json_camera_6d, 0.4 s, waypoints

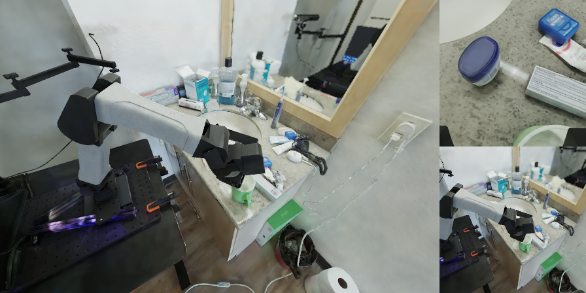R 45 117 537, 30 18 94, 88 33 -34, 31. Camera 518, 1 -72 -70
{"arm": {"position": [0.045, 0.117, 0.537], "rotation": [0.376, -0.925, 0.060, 0.878, 0.334, -0.342], "gripper": 0.031}}

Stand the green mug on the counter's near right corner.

{"arm": {"position": [0.050, 0.080, 0.498], "rotation": [0.374, -0.925, 0.063, 0.875, 0.329, -0.355], "gripper": 0.030}}
